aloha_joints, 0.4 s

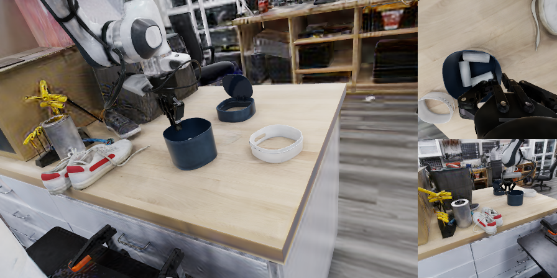R joints 5 22 6 -124 -4 145 38, 558 112 91, 0 1 -100, 42 91 0, 20. Camera -24 -415 431, 72 52 -47, 48 -85 -21
[0.094, 0.378, 0.099, -2.160, -0.069, 2.533, 0.655, 0.22]

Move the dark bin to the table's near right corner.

[0.094, 0.385, 0.099, -2.160, -0.074, 2.545, 0.669, 0.23]
